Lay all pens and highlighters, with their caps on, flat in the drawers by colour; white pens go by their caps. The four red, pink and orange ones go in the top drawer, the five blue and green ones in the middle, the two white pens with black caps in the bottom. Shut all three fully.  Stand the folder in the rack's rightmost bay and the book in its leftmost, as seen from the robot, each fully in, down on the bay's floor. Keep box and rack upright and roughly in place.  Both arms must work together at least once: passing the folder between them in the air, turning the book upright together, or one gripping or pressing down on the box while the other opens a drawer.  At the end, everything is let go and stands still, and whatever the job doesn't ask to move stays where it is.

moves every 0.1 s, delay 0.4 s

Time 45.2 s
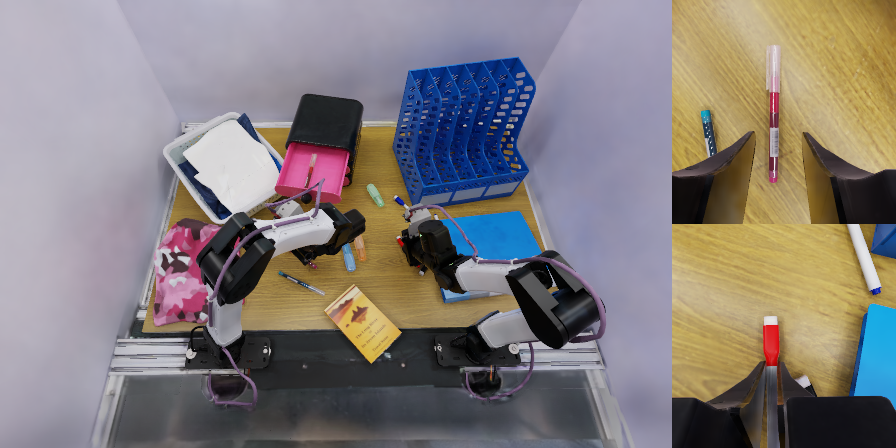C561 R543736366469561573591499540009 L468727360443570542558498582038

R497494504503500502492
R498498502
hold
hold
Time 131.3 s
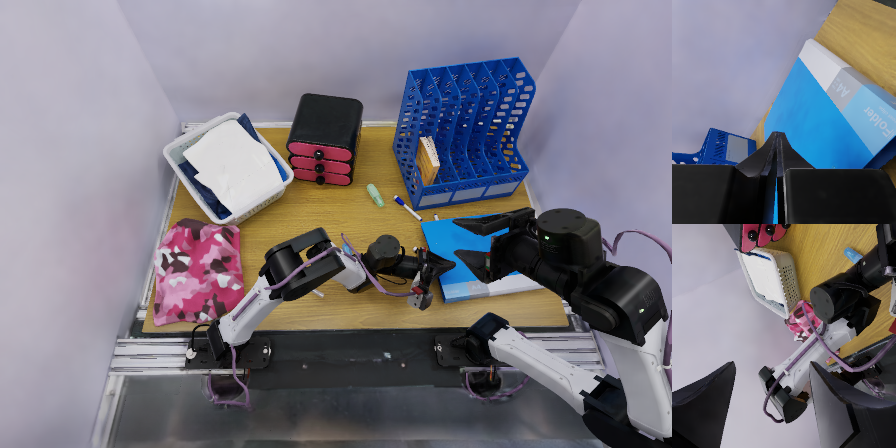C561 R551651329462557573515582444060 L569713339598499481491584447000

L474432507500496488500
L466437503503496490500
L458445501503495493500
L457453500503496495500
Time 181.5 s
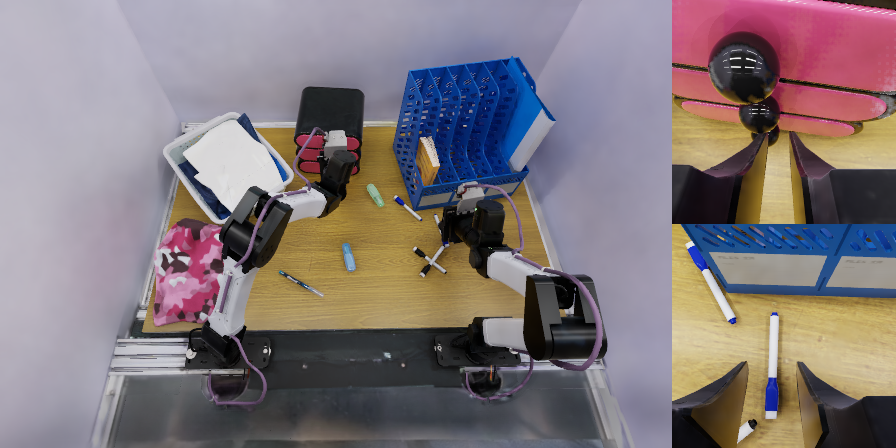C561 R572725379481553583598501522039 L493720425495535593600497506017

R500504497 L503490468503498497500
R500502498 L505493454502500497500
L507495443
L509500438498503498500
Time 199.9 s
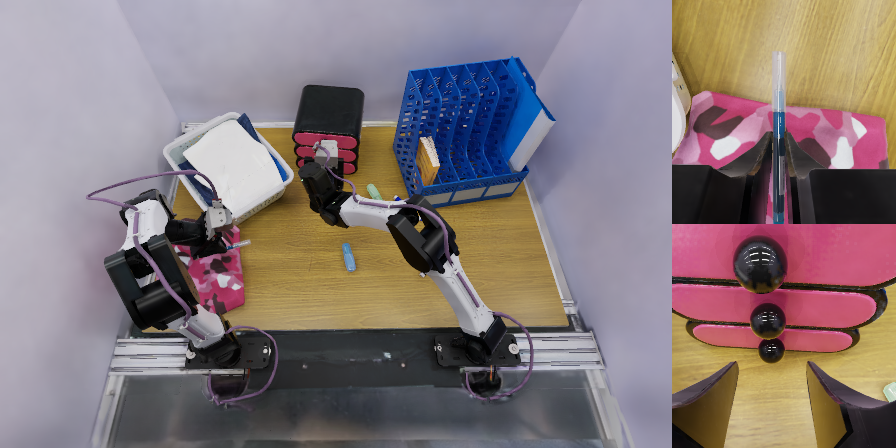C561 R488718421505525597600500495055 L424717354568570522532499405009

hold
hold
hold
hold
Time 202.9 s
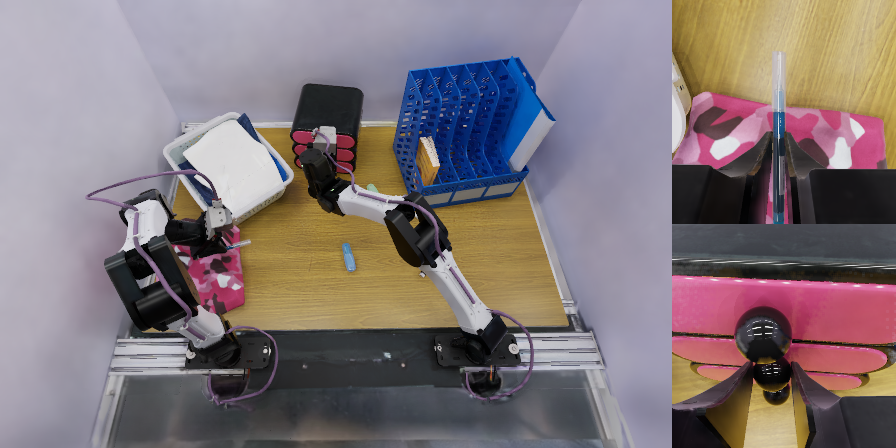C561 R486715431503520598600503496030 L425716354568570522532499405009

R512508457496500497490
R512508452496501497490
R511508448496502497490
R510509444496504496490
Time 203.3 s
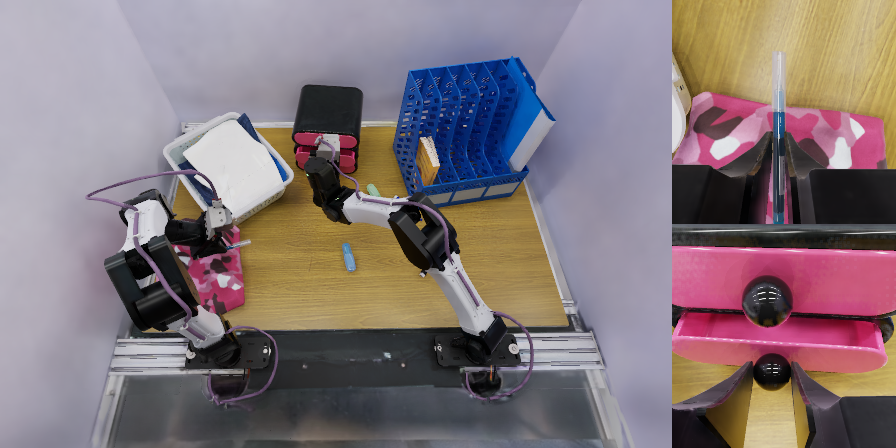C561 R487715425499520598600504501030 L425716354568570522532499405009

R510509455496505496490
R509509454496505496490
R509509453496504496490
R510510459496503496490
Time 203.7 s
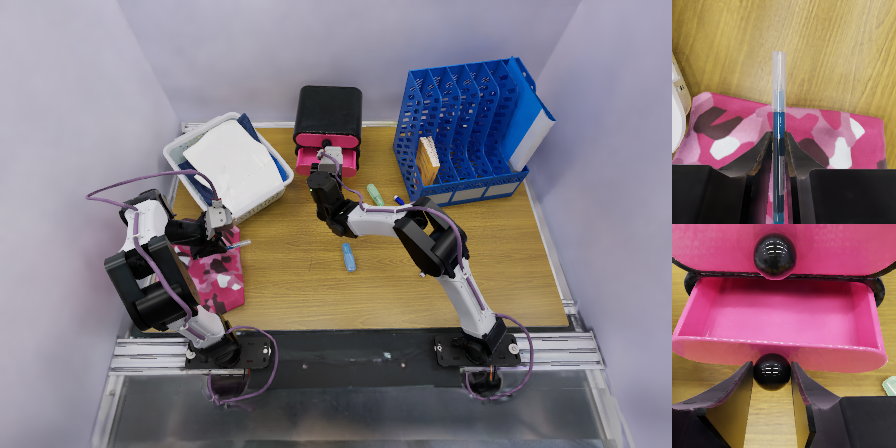C561 R487715413495520598600504504030 L425716354568570522532499405009

R509509462496503496490
R509509468496503495490
R509510467496503495490
R509510464496503495490
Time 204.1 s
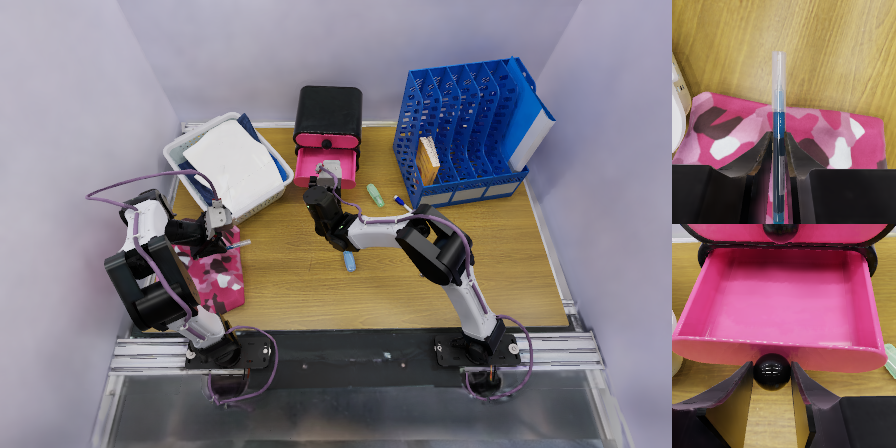C561 R487715401496521598600504504030 L425716354568570522532499405009

R509509464496503496490
R509509467496502496490
R510509470496502496490
R510509475496502496490
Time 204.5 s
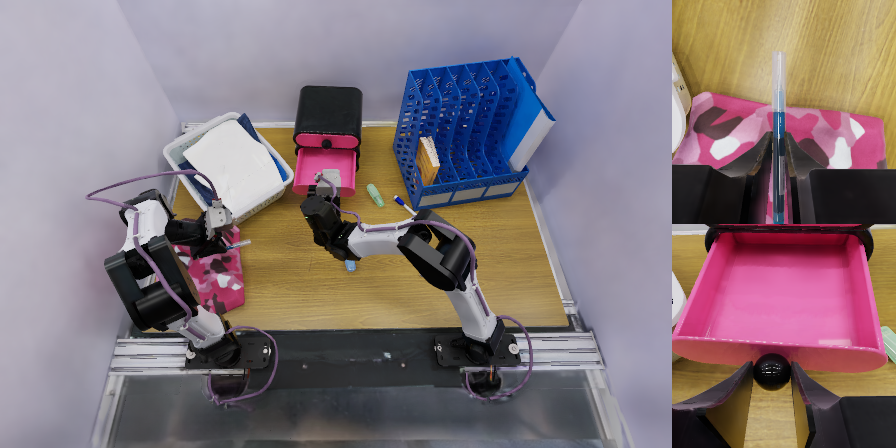C561 R486715397496521598600504503030 L425716354568570522532499405009

R509507474497502495490
R507505473497501495490
R506503472497501495490
R505502471497500495490
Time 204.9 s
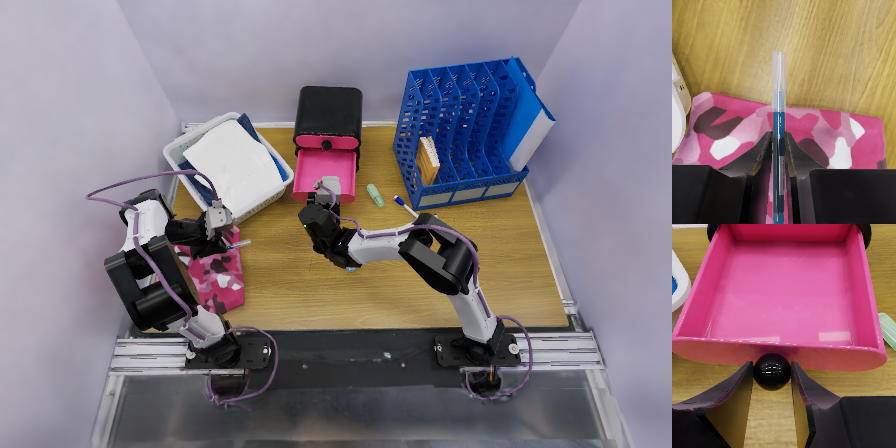C561 R486716392496521598600504503030 L425716354568570522532499405009

R505501472497500495490
R505501475498500496490
R505501477498500496490
R505501479498500496490
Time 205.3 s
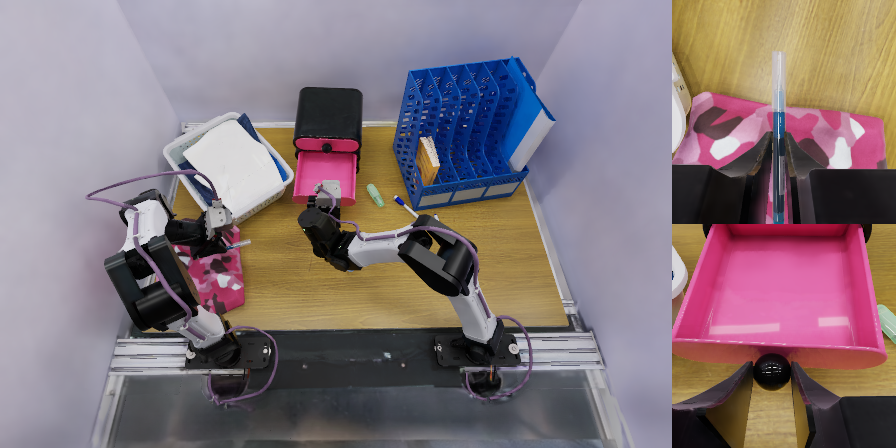C561 R487717390497522597600504502030 L425716354568570522532499405009

R505501480498499496490
R505501480498499496490
R504500482498500496490
R503500488498500496490
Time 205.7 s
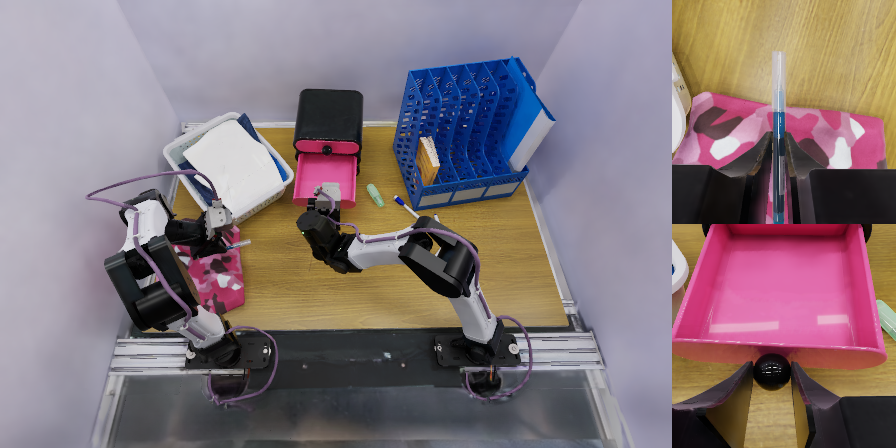C561 R487717388497522597600504502030 L425716354568570522532499405009

R502501495499500497490
R502501500499499497490
R502501501499499497490
R502501501500499497490
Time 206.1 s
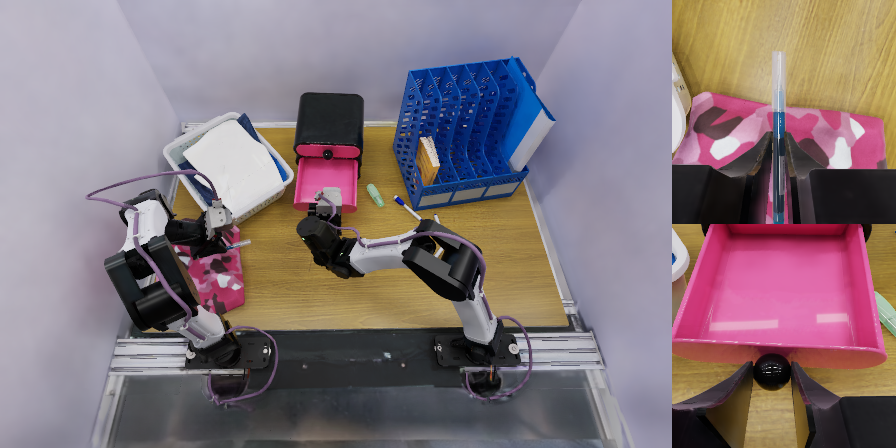C561 R487717384498524597600503502030 L425716354568570522532499405009

R502502501
R501502501
R501502501
R501501501
R501501501
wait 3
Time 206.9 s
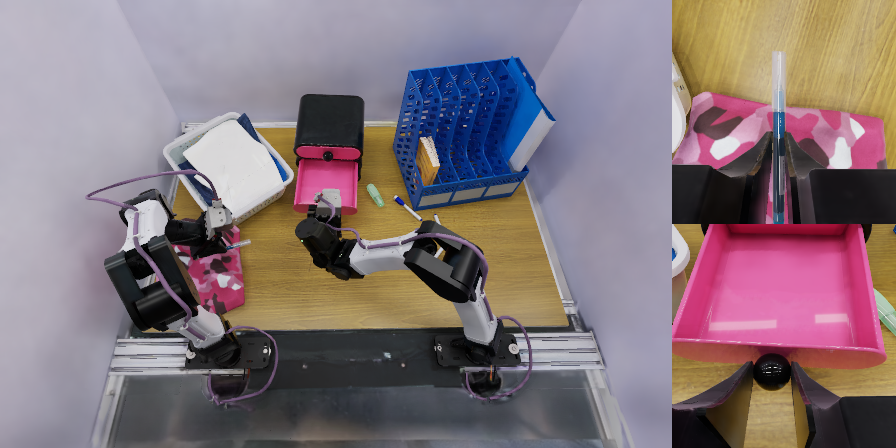C561 R487717383498524597600502502030 L425716354568570522532499405009

R500501501499500500527 L509490505498494500500
R500501501499500500527 L517479510497488501500
R499500502500501503523 L518476512497487501500
R493489505503503510500 L521468516499484503500
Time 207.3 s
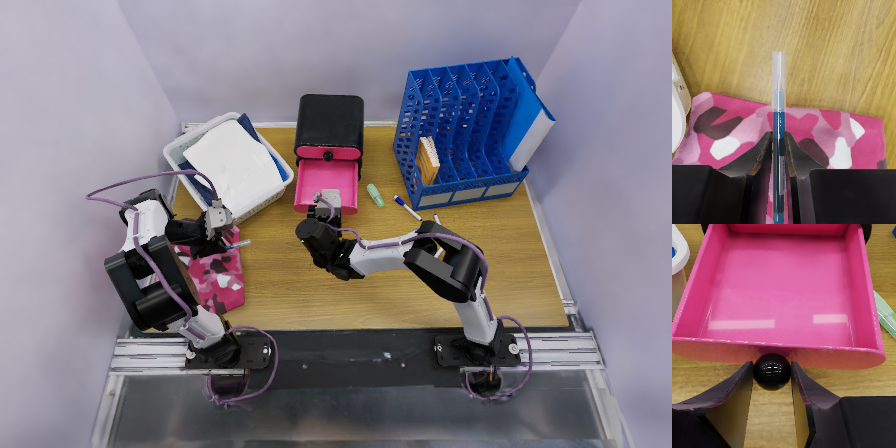C561 R488717383497524597600501503030 L425716354568570522532499405009

R491486507504503513500 L521467518498481503500
R491486506504503512500 L518473517497482502500
R493483494504503511500 L520472519497481503500
R496481482503503509500 L520472522497479503500
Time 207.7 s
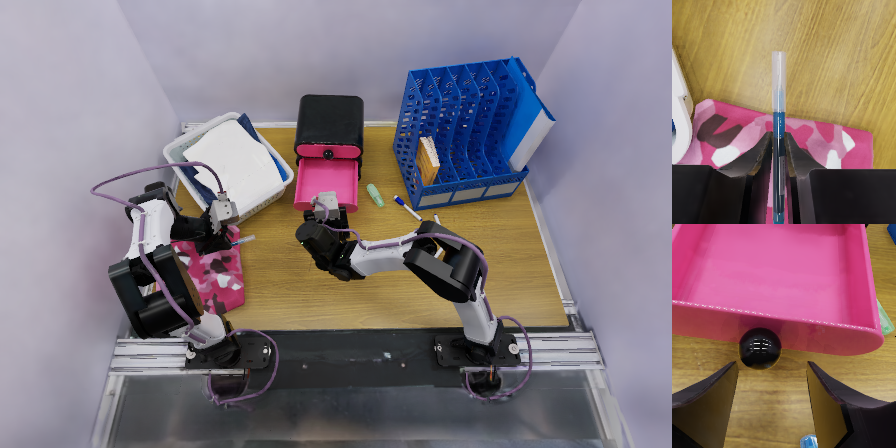C561 R490721381498529596599489505056 L429712356566571525538497408009

R499482476502503507500 L519475521498481503500
R513483473500501505500 L521474526500478503500
R529487474498499503500 L521476530500475504500
R534491481 L520480529501478504500
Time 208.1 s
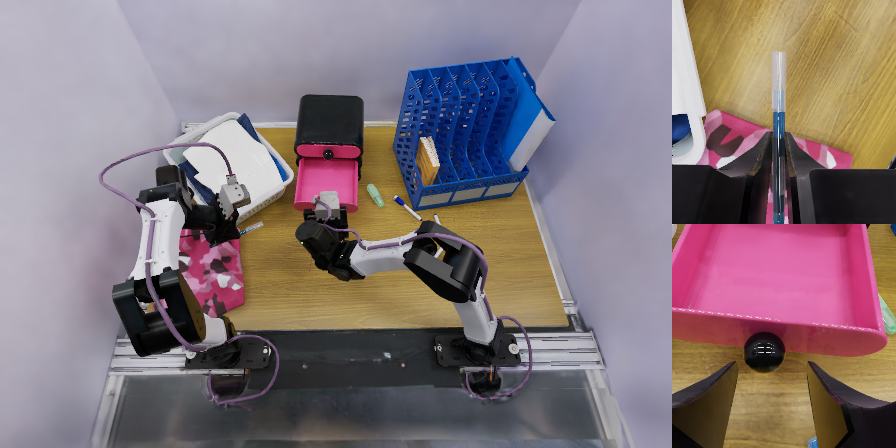C561 R488720381497527596600496504056 L437703360560574531552493415009

R537495484497498501500 L520483534501476503500
R537499485496496501500 L518487538501473503500
R536503486495496500500 L517491537501475503500
R536501490495495501500 L519494538502476503500
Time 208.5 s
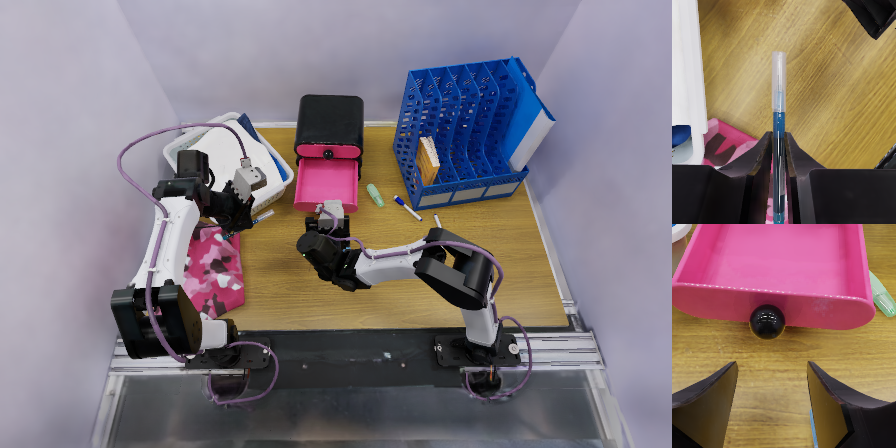C561 R491717373495528596600499506056 L445697364554577535562491422009

R537500495495494502500 L518495539502476503500
R539503495495494500500 L519494539503477503500
R540503498495493500500 L520493540504477503500
R538502501496491500500 L520494539504476503500
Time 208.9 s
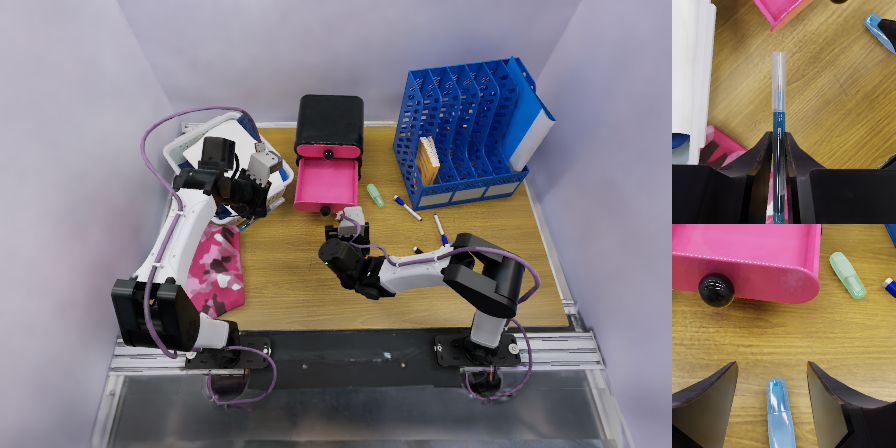C561 R502718368492532594600498509056 L452695370545580540575491435009

R539504503496490499500 L519493538504476503500
R540504505496490499493 L520493538504475503500
R537503507496490499493 L519494537503475503500
R535503507496490499494 L519495534503475503500
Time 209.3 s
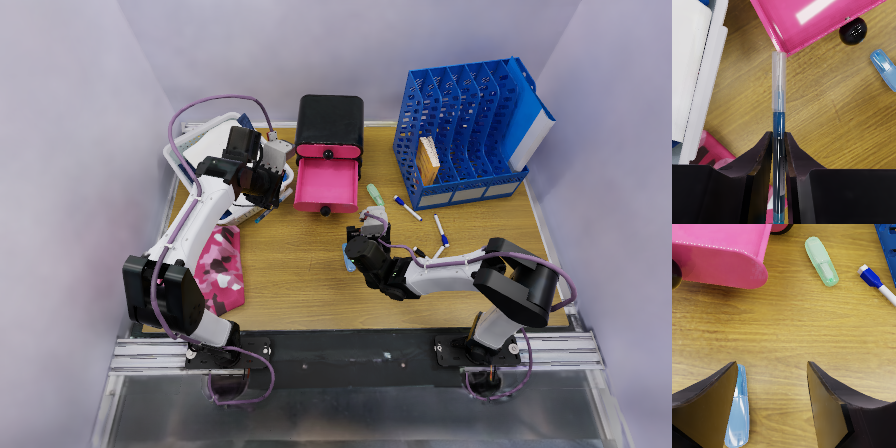C561 R515720366489537592599499512056 L459695377534583543586491449009

R536504507497490499500 L518499533502477503500
R536505506497490499500 L518503533502478503500
R530505504497490499500 L515503531502481503500
R529504505498490499495 L512507531502483503500
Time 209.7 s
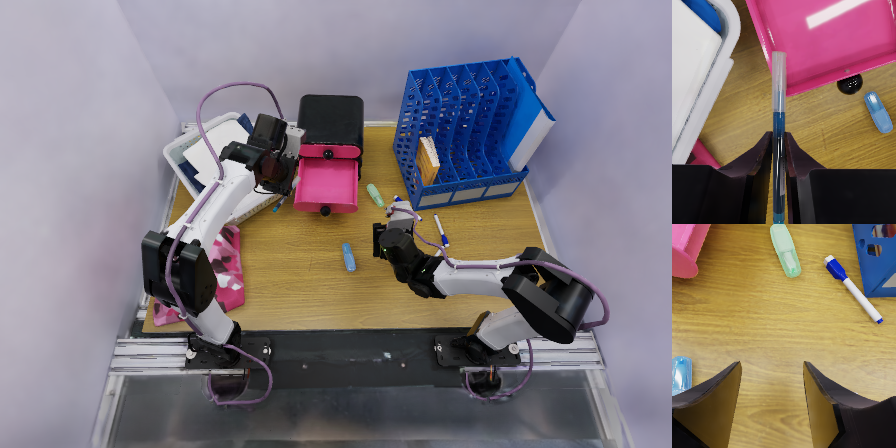C561 R530722369486543589599500516050 L466695386523585548594494466009

R530504506498490499495 L509510530502484503500
R525505503498491498500 L506508525503487503500
R527504504498492498500 L506508523503490503500
R527504504498491498500 L507506521504492503500
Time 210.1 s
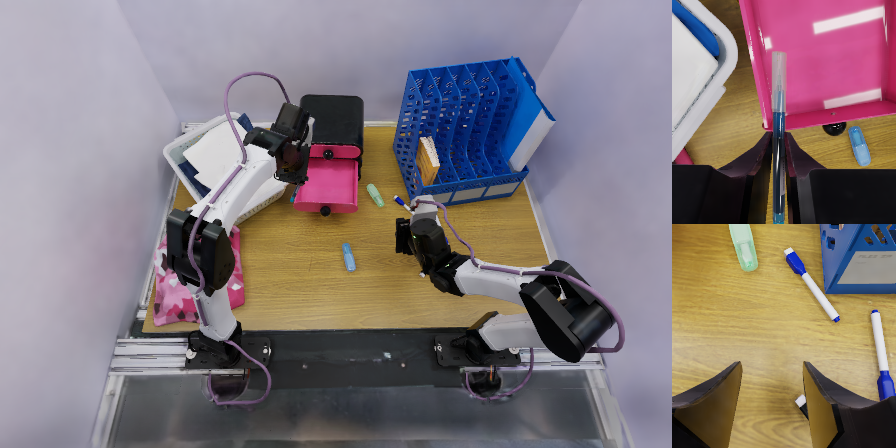C561 R544723372484547587598500518049 L472697394514586548598495481009

R523505501498491499500 L507502519505494502500
R525506501497494498495 L505500515505495502500
R518506499497494498495 L503498510505496502500
R516505499498496499500 L502495509505497501500
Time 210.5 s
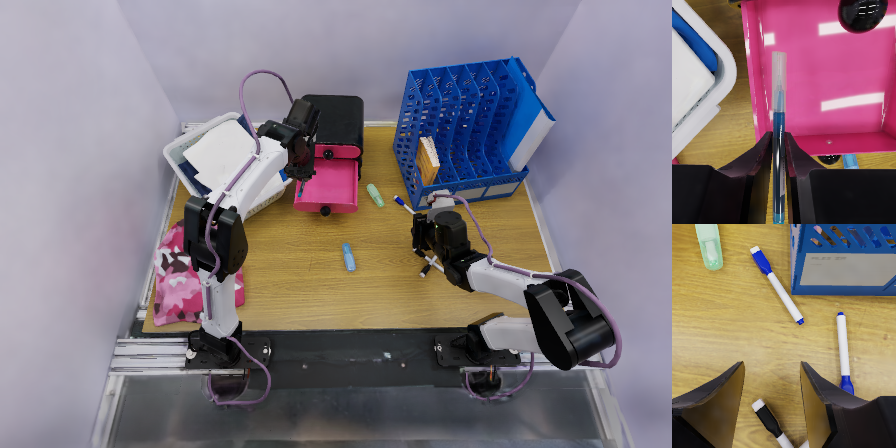C561 R554724375482549585598501520045 L474701400508588547600496491009

R517503501499498499500 L502495509506497501500
R509502500499497499500 L502496509505497501500
R507502500499496499500 L502496509505497501500
R506503500499497499500 L503496508505498501500
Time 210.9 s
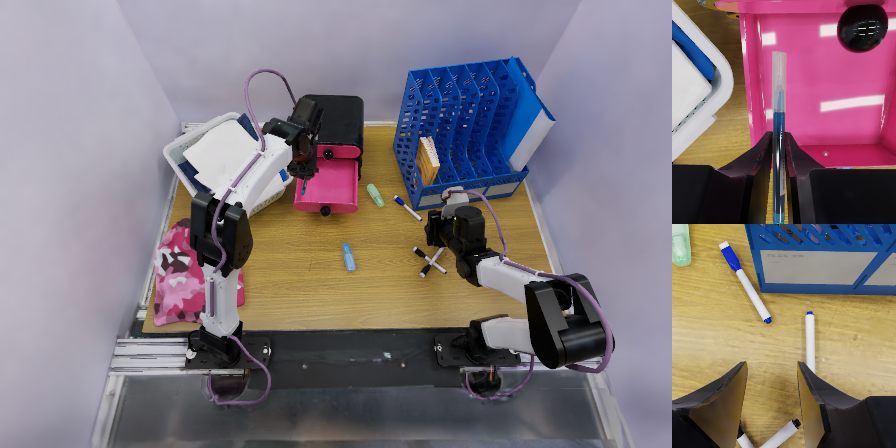C561 R564725377483551584598501520040 L475702402506588547600497493009

R508502501499497499500 L503497508505499501500
R508502502 L503498507504499500500
R507503502498498499500 L501499505
R507502502 L500500503
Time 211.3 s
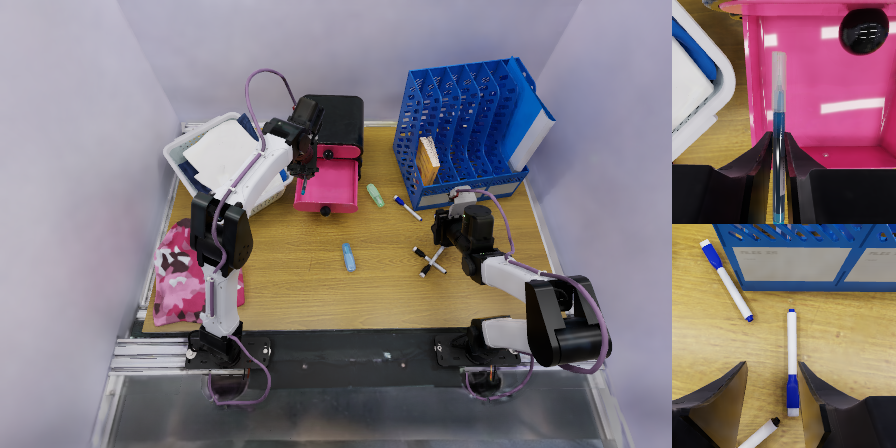C561 R568726377483552584598501519040 L475702402505588548600498495009

R505500503
R503499503
R501499502500497499500 L499502499
R499499502500497499500 L499502498
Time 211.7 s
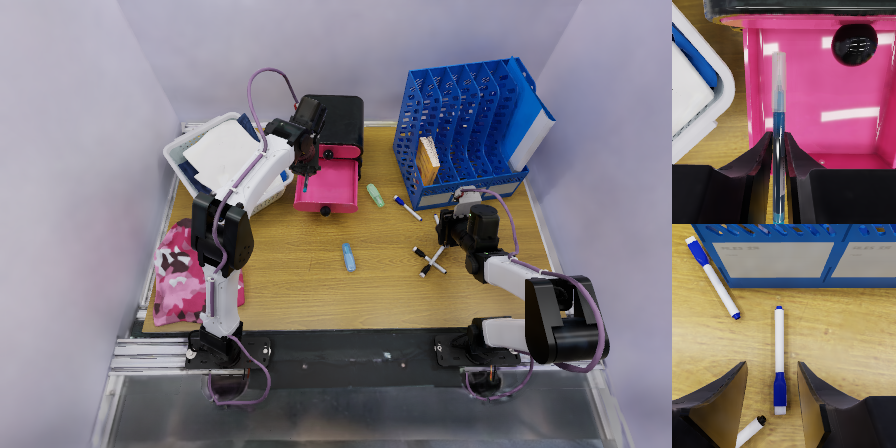C561 R571727377484553584598501518040 L476701404504586551600498496009

R499499502500497499500 L499502498
R499499502 L499502498
R499499502 L499502498
R499499502 L499502498
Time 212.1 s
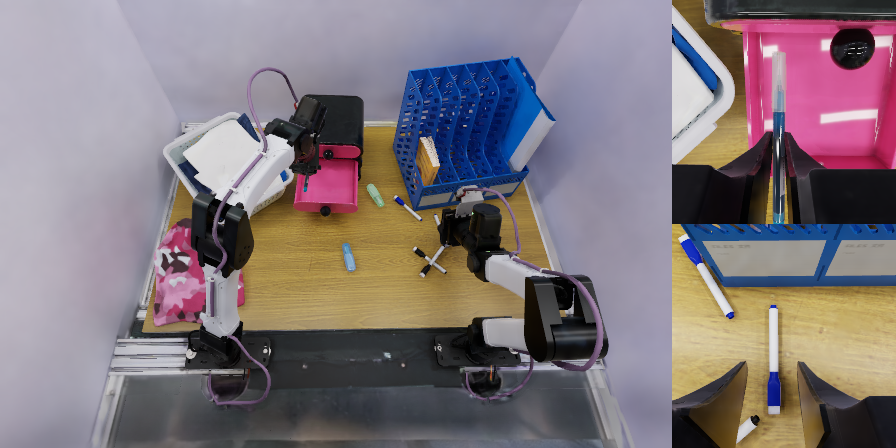C561 R572727378485553583598501518040 L476701405504585552600498496009

L499502498
L499502498
L499502498
L499502498
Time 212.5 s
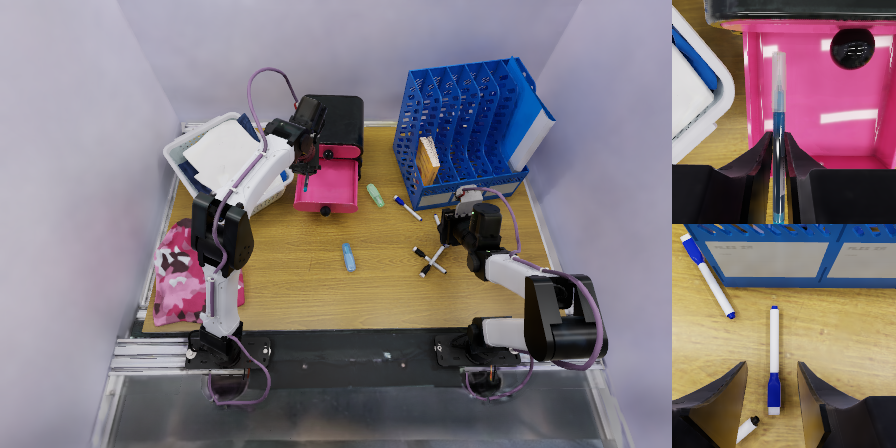C561 R572727378484553583598500519040 L476701405504585552600498496009

L499502498
L499502498
L499501499
L500501499
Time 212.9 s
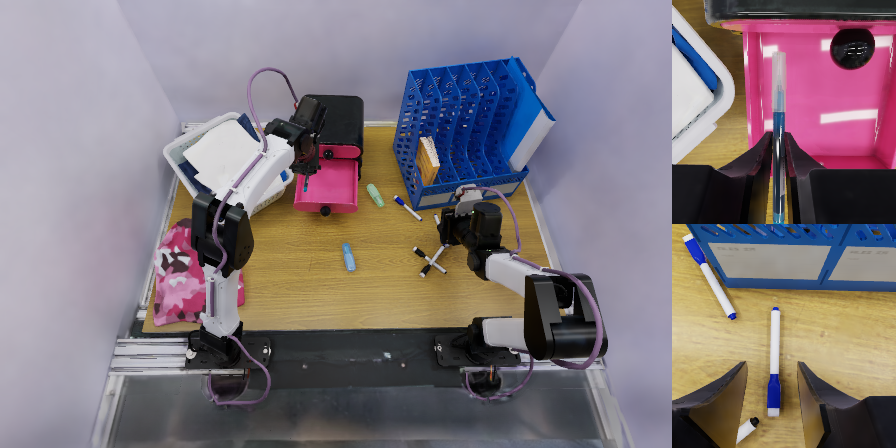C561 R572726378483553583598500520040 L476701405504585552600498496009

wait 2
R500504508503502501500 L502511504501500499500
R500508517507504501500 L504522508502500499500
R499515517506504501500 L503528510501500499500
R498516514506504501500 L503527513500500500500
R498512508506503501500 L504515524502500499500
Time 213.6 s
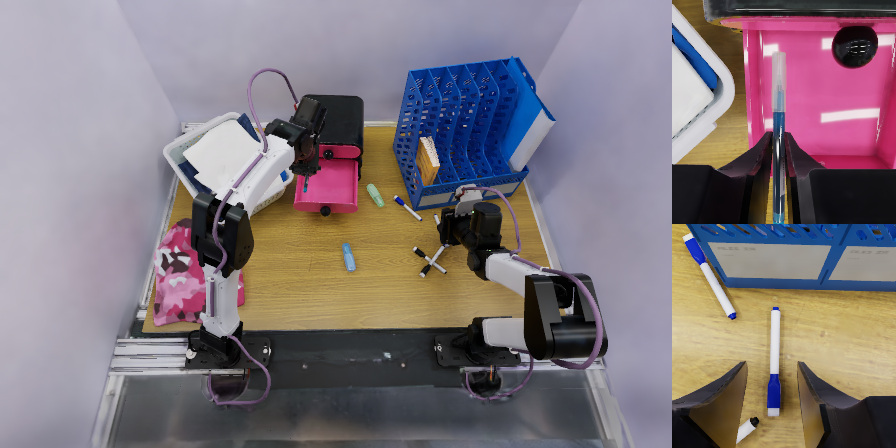C561 R572727378483553583598500520040 L476702404504586551600498496009

R497512504505502501500 L505509530503500499500
R497511501504501501500 L505500534510500498500
R497510499503501501500 L505488538518499496500
R497508497502501501500 L504484530522499496500
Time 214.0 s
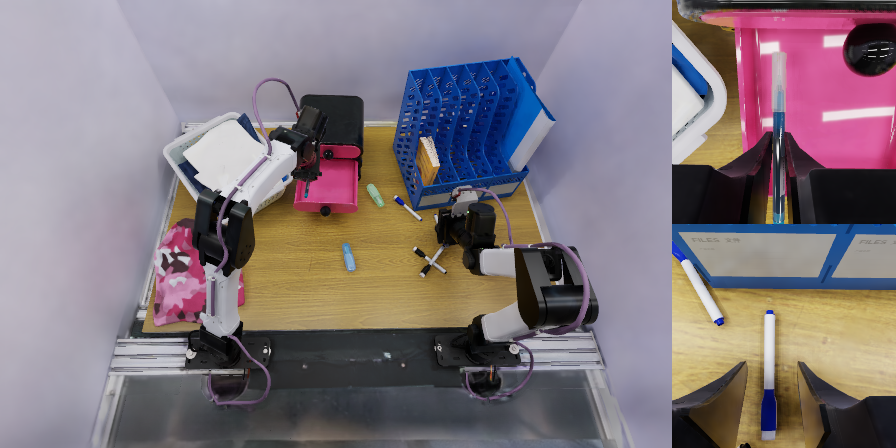C561 R572734382484554583598500519040 L476709405503586550600499496009

R498511493499501500500 L502489521523499497500
R498511491498501500466 L499486513524499498500
R498511490497501500466 L498485510524500499500
R498511489497501500477 L499486509522500500500
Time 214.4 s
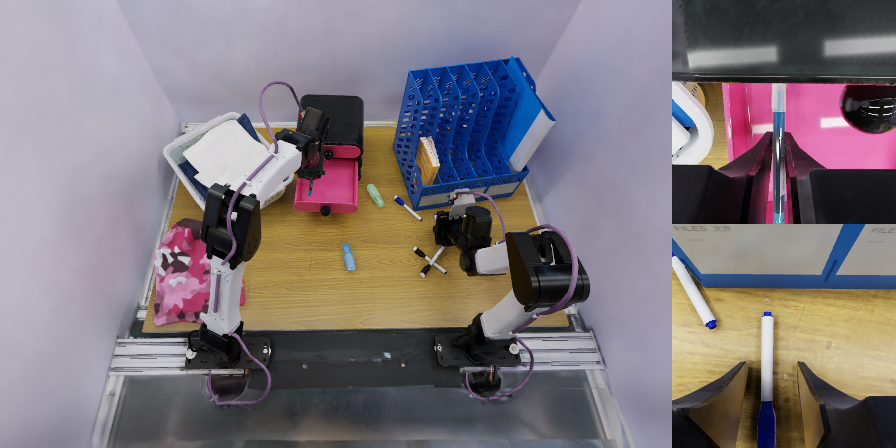C561 R572737383484552584598500518040 L478715411504584553600498496009

R498511488496501500500 L502487507520501500500
R498511488496501500500 L502491503515501501500
R498511488496501500500 L500495498511501502500
R498511488496501500500 L500495498508501502500
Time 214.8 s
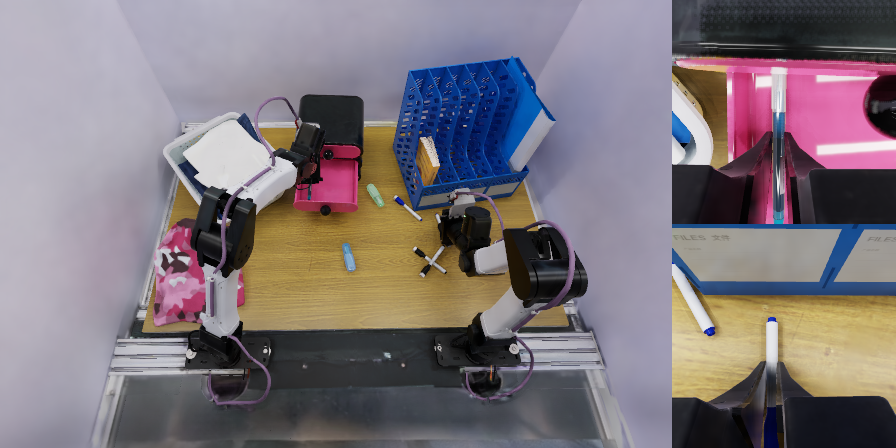C561 R572737384485550585598500518009 L476718412505575566600496498009

R499511489496501500500 L500496499505501502500
R500506484491501500500 L501496499503501503511
R501502478486500500500 L500495499502501503511
R502490475486501500500 L500495499502501503509
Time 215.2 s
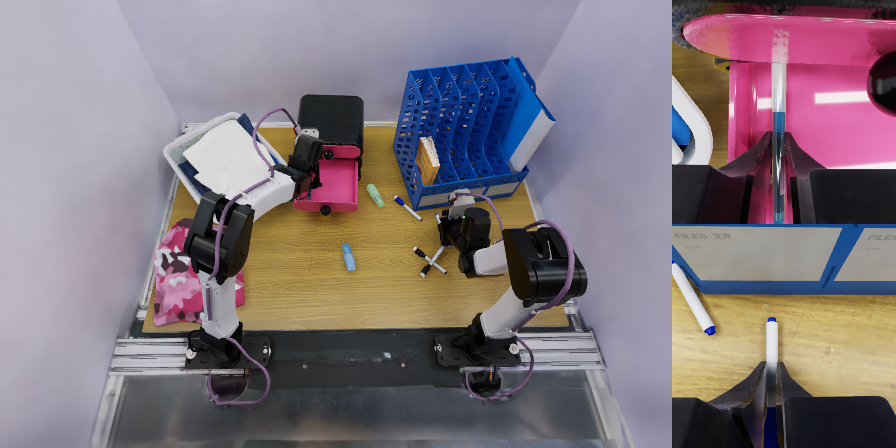C561 R572737384485550586598499518008 L476719412505567574600495497009

R504480478488503500500 L499496499502501503500
R498469486493505500500 L496485494499501504500
R491458497497507499500 L493475488496500504500
R483449503500507499500 L492454482496499503500
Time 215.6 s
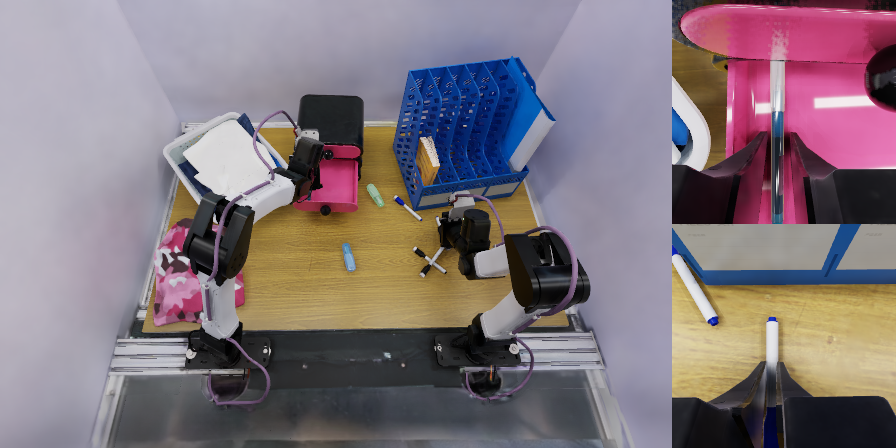C561 R572737381486553583599500517008 L477719412506566575600495497019

R480444505501507499500 L493434481500497501500
R483445504502508500500 L491432476504495498500
R485447502502509500500 L489441469506493497500
R489454502502508500500 L488460467504492496500
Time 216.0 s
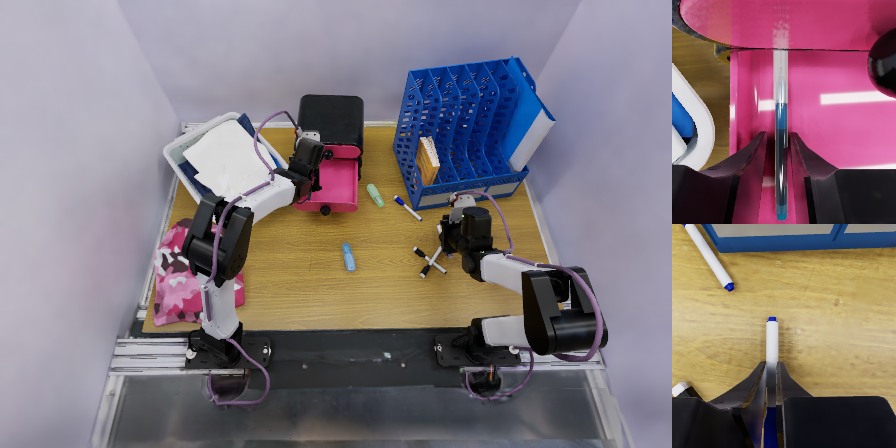C561 R569732373488563577599501515008 L475719409504568573600499496019

R488452503503508500500 L483484461501490497500
R486449504504508500500 L482500459498490498500
R484445505505507501500 L481505457497489498500
R481442507506507502500 L482504458499488497511
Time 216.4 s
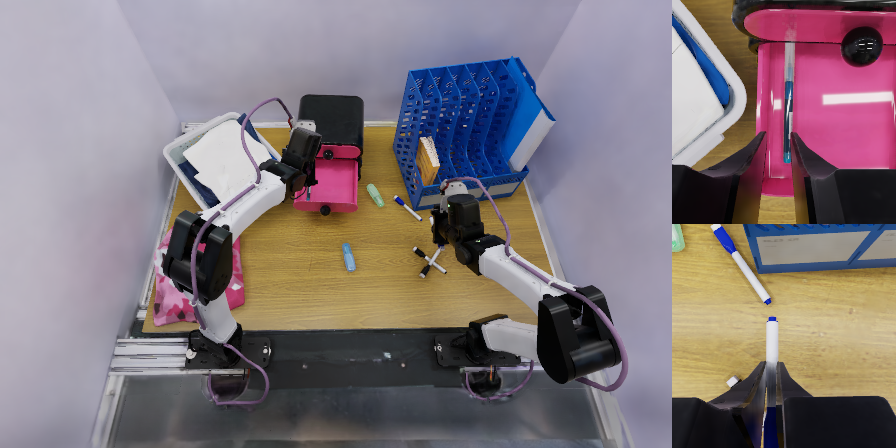C561 R562720373491565576599500512008 L473700402502565576600499498019

R481444508506508502500 L483503459501487496511
R480447508505508502500 L484507461501486496508
R477453511505507502500 L485513463500486497513
R476457514505507502500 L486518464500486497512
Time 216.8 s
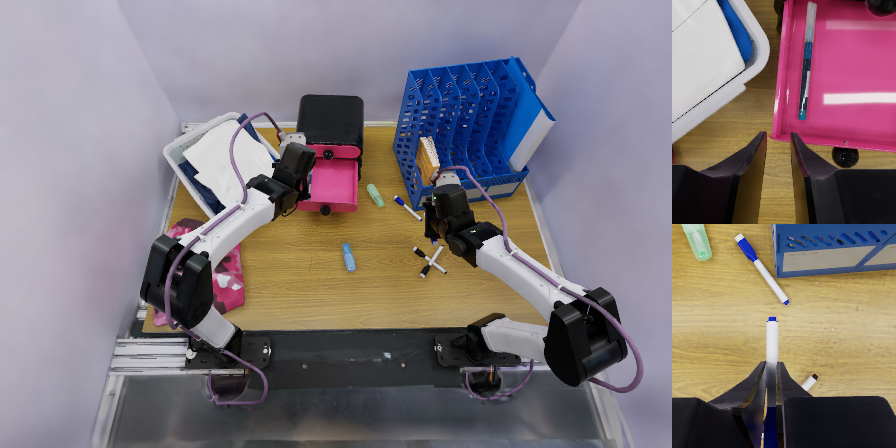C561 R555710372494567574600499509008 L468699389497566576600499505021

R476459515505507502500 L486521466499486498509
R471463520506507503500 L486520468499487498509
R469466524507507504500 L488517472499488498509
R467469526507507504500 L488517474499489498507
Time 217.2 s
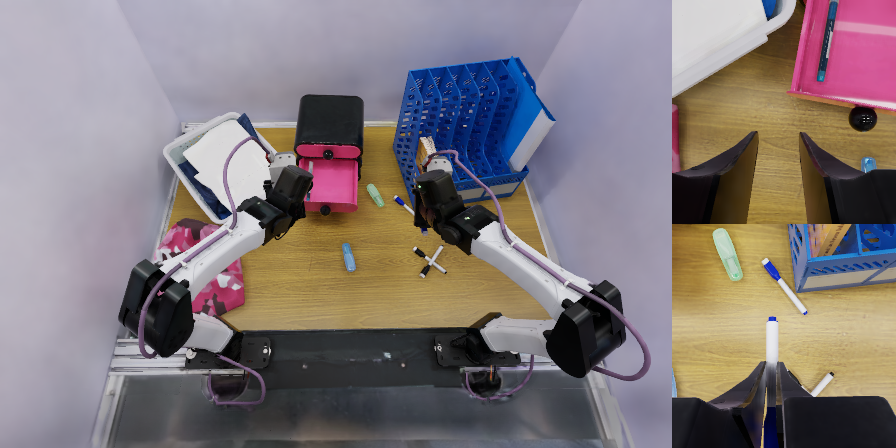C561 R547699373495566575600500506008 L464702376492565576599497513038

R466475530508506504500 L491515477499492499506
R466479533508506504500 L493512481499494500505
R467483534509505504500 L494510484499496500500
R467487536509505503500 L495506490499496500500
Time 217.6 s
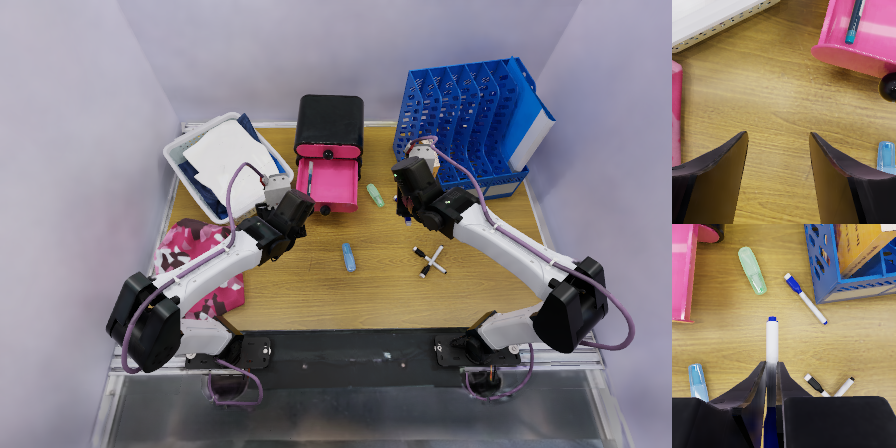C561 R535693378497566575600500503008 L461709365486566573598497522051

R467489538510505504500 L495504494499496500500
R467489540510505505500 L496501498500496501500
R467490541511505505500 L496500498500497501500
R467491542510505505500 L496501498500497501500
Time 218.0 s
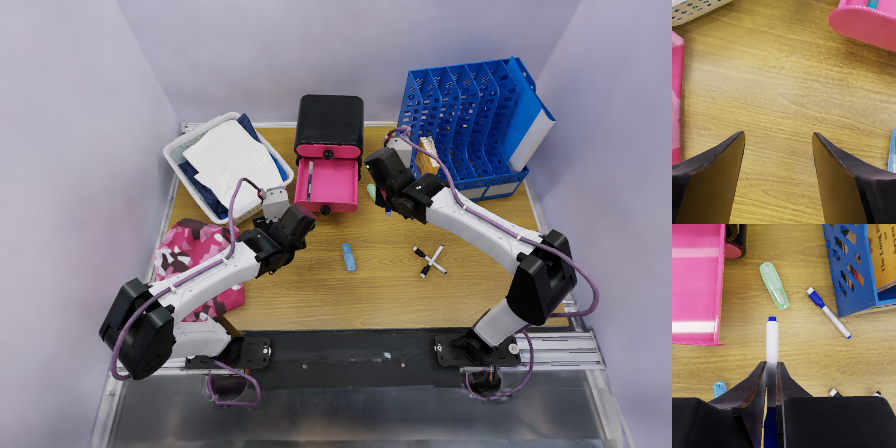C561 R525695384500566575600499501008 L460713360485567573597497523055

R469489539511505505500 L497501499
R471488536510504505500 L498501499
R476485531510504505500
R479482529510504505500
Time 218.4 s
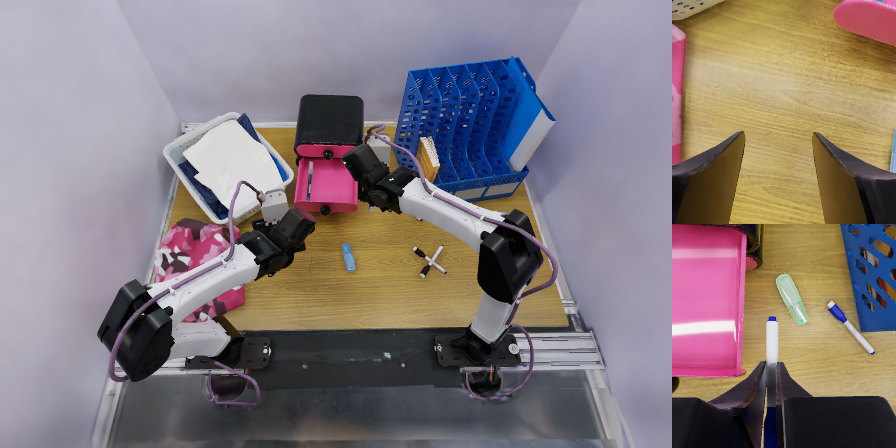C561 R517701392503567575600496499008 L460713359484567573597497524055

R482480526510503505500
R487478521509503505500
R488478520509503505500
R489477520509503505500
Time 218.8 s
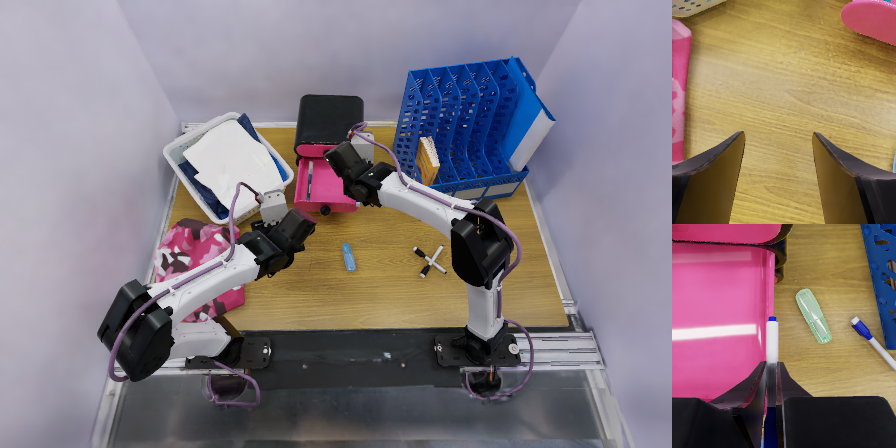C561 R509707399505566575600495498008 L459713359482567572596497527055

R488478520509503505500
R489480518508502504500
R489480518508502504500
R489479518508502504500
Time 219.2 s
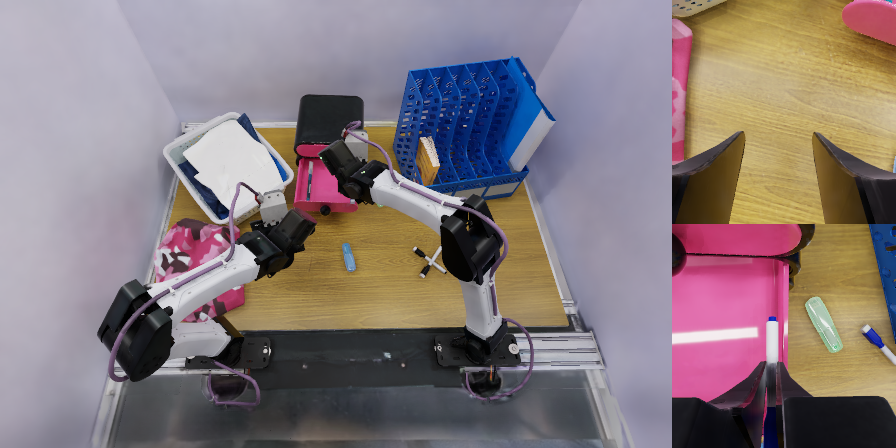C561 R506708402505565576600496497008 L459713359482567572596497527055

R491478516508502504500
R493477514508502504500
R495476512508502504500
R496476513508502504500
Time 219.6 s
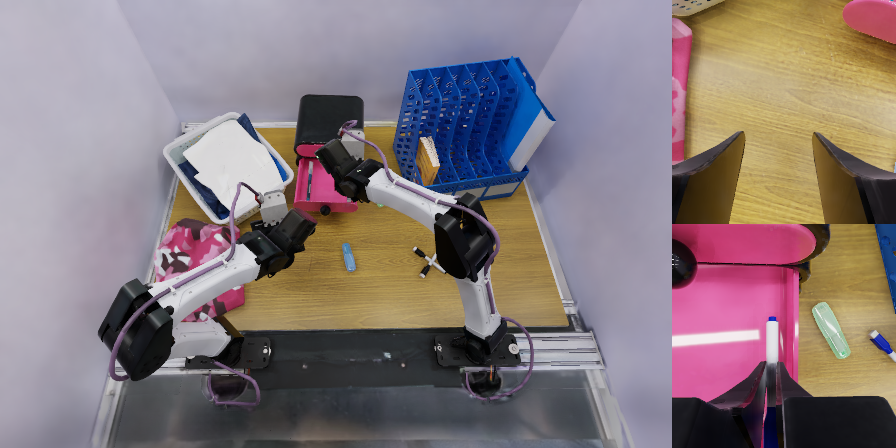C561 R504710404505565576600496496008 L459713359482567572596497527055

R496476513508502504500
R496476513508502504500
R496477512507502504500
R497482509506502503500
R499489505503501502500
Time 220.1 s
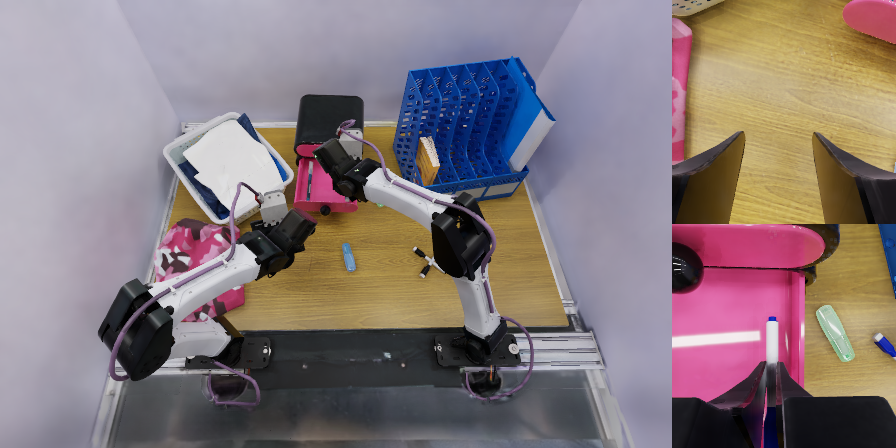C561 R503710404505565576600496496008 L459713359482567572596497527055

R500496502
hold
hold
hold
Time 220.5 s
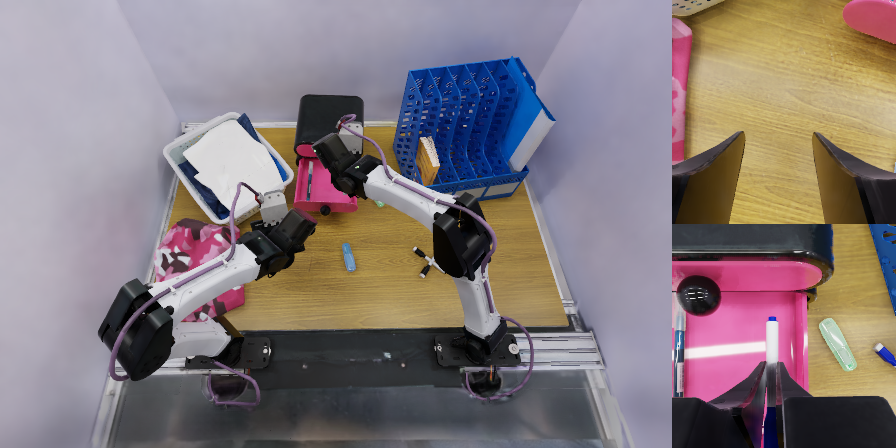C561 R502705407505560580600499495008 L459713359482567572596497527055

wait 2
R498505506501499501500
R495510512502499502500
R495520512502499502500
R496532509
R500541504
R503546501497499498500
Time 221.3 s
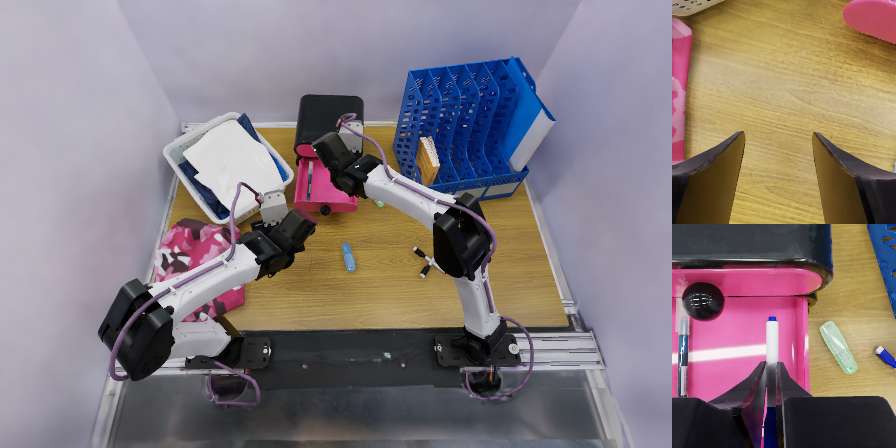C561 R501704408504559581600501494008 L459713359482567572596497527055

R504543499496499497500
R505539499496499497500
R505530498497499497500
R505524498497499498500
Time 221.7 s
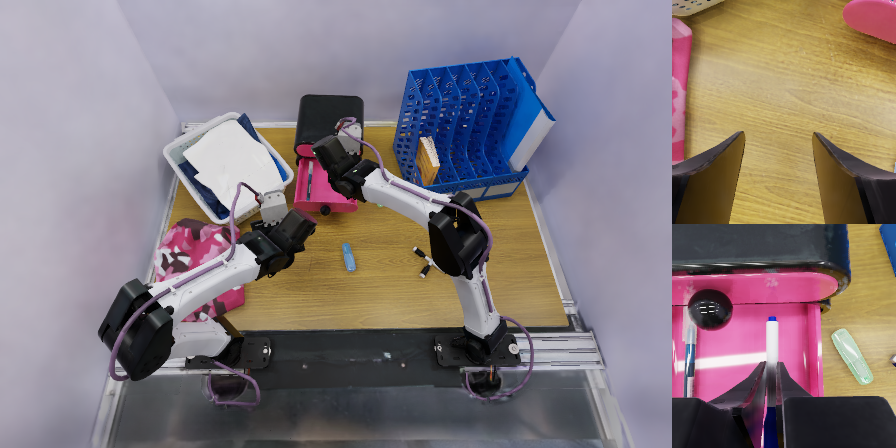C561 R500710410503557582600503494008 L459713359482567572596497527055

R504518499497499498512
R504516499497499498512
R504517499497499498510
R504517499497499498500
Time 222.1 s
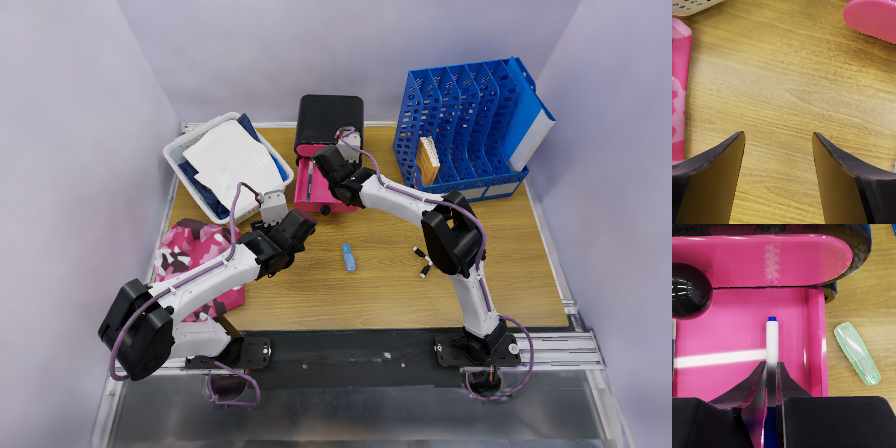C561 R500715410504558582600502494008 L459713359482567572596497527055

R504516498497499498500
R503514498497498498500
R501507498
hold
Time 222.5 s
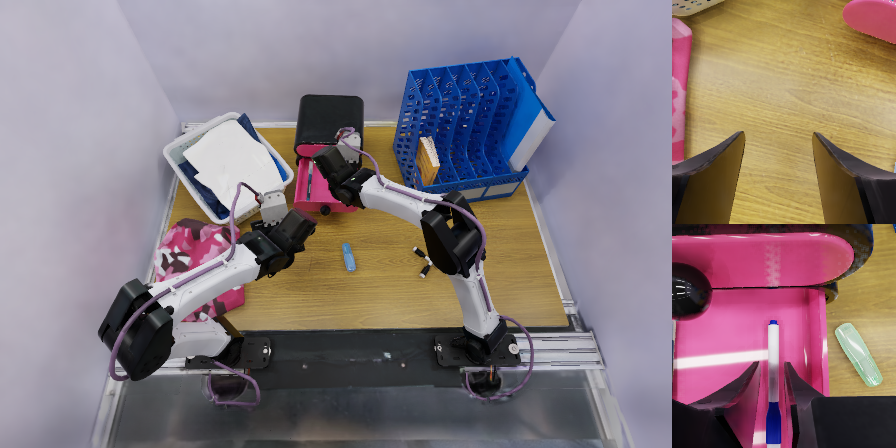C561 R500716410503558582600503494019 L459713359482567572596497527055

R503489495498499498500
R506477490496499496500
R504463488497498497500 L511502499500498499500
R502449488498496499500 L521505498500497498500
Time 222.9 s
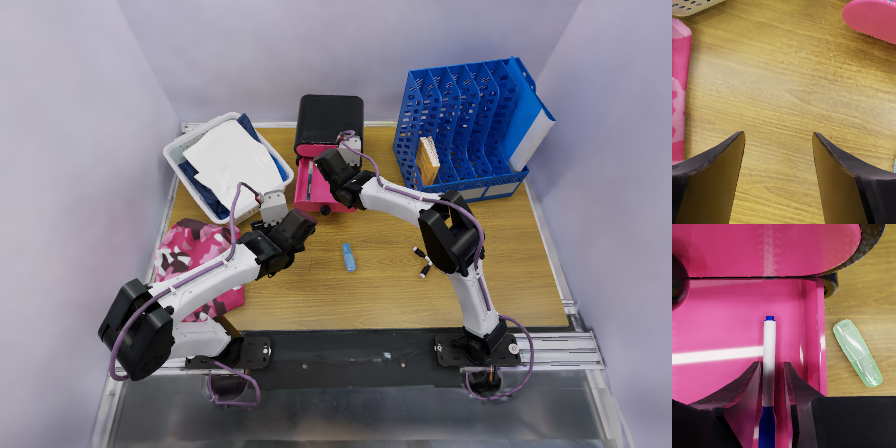C561 R501719410504559580600501495019 L459713359482567572596497527055

R499437489501494502500 L528508498501495497500
R502437491504490505500 L530511495500494498500
R505442493506487506500 L530512494500494499500
R507454494507486506500 L528511495500495500500
